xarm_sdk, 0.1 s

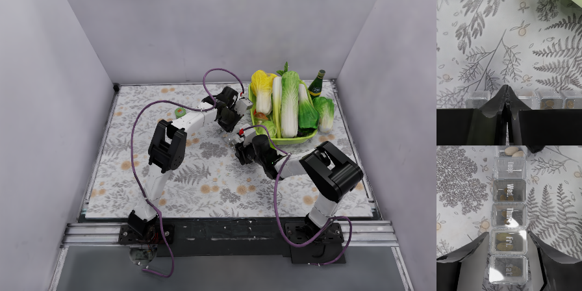R 333 -57 33, 70 53 -48, 60 -80 -1, 40. L 440 -21 40, 30 -42 -86, -79 -61 2, 0. Camera -197 11 943, 52 3 -85, 0 -100 -3
right.set_servo_cartesian([333.1, -56.5, 32.8, -179.4, -61.1, 36.6])
right.set_gripper_position(368)
left.set_servo_cartesian([440.1, -21.5, 39.9, 178.8, -30.7, -51.9])
left.set_gripper_position(0)

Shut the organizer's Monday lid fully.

right.set_servo_cartesian([330.1, -61.6, 23.4, -180.0, -59.3, 36.7])
right.set_gripper_position(182)
left.set_servo_cartesian([427.3, -4.2, 60.6, 180.0, -34.3, -53.1])
